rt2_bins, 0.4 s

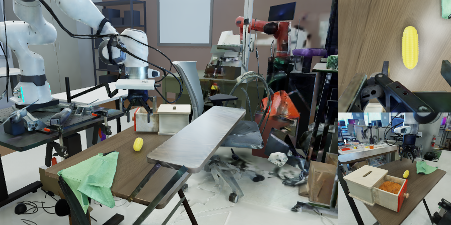R 644 37 115, 1 -1 -100, -87 -50 -1, 75. Camera 1297 -723 418, -54 80 -26, 83 56 0

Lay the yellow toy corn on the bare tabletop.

0 128 128 127 128 128 129 36
